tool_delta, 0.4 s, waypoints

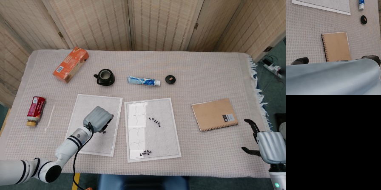R 402 679 132, -43 77 48, 3 -52 86, 103, tips -17 69 145, -20 159 147, -29 79 93, -42 84 75, -56 85 63. L -182 767 201, 25 96 -9, 51 -5 86, 7, tips 5 100 110, 25 112 140, 24 81 82, 39 86 72, 57 83 68. Camera 875, -2 91 42, 100 2 0

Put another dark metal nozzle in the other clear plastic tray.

Rt500500500m500500500 L381585568505505513495t500500500i500500500l500500500
